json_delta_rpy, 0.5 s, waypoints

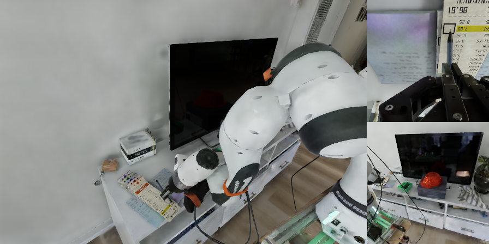R 454 -405 65, 22 -44 -87, 90 45 0, 7. Camera 644 51 731, -42 -74 -53, -89 46 5

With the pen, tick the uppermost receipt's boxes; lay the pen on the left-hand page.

{"arm": {"position": {"x": 0.7, "y": -2.1, "z": -10.9}, "rotation": {"roll": 0.0, "pitch": -0.4, "yaw": -0.3}, "grip": 0.00}}
